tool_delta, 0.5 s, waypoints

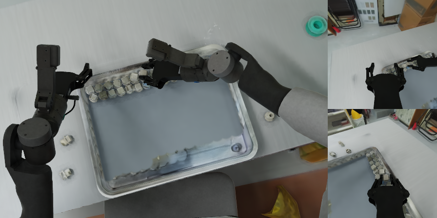R -53 1068 347, -77 61 17, 21 0 98, 25. L -225 933 319, 7 60 80, 100 1 -9, 72. Camera 1134, 0 98 22, 100 0 0

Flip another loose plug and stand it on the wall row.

R504499480500494500504
